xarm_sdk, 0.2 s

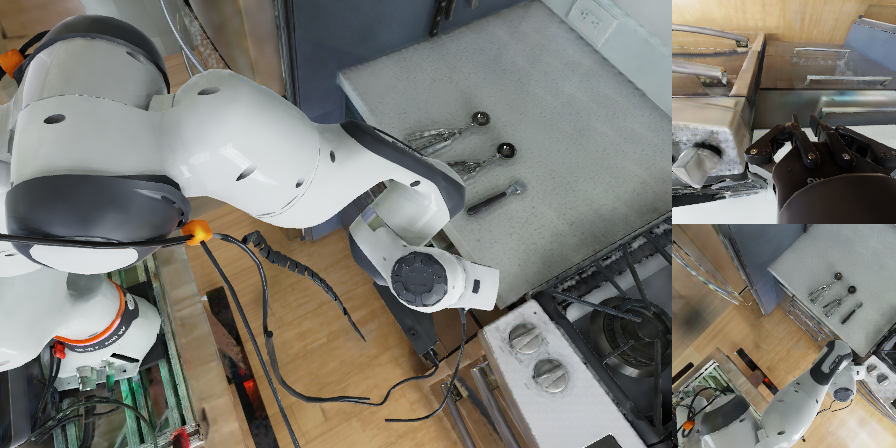R 628 -173 -18, 47 15 -87, -14 99 9, 27. Camera 299 -345 783, 18 41 -89, 92 -39 1
arm.set_servo_cartesian([628.4, -172.7, -18.0, 173.8, 29.1, -175.0])
arm.set_gripper_position(255)

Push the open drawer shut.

finish()
